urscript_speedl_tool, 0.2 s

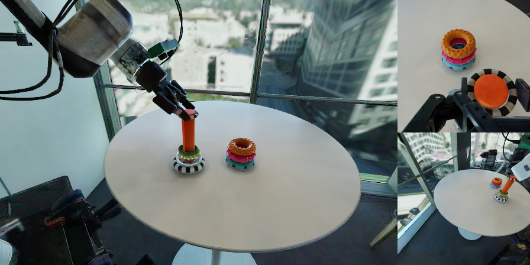R -25 225 528, 73 67 -13, -18 0 -98, 60. Camera 417, 0 48 88, 100 -1 0

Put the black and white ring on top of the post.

speedl(in_tool([-0.137, 0.003, 0.126, 0.00, 0.00, 0.00]), a=5)
rq_move(197)
